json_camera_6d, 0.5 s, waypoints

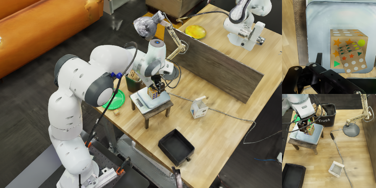R 80 -34 1353, 2 59 81, -53 -68 51, 86. Camera 1295, 0 -60 -80
{"arm": {"position": [0.080, -0.034, 1.353], "rotation": [-0.846, 0.439, -0.303, -0.534, -0.678, 0.505], "gripper": 0.086}}

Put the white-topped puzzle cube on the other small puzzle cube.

{"arm": {"position": [0.073, -0.042, 1.333], "rotation": [-0.601, 0.640, -0.480, -0.799, -0.482, 0.358], "gripper": 0.056}}
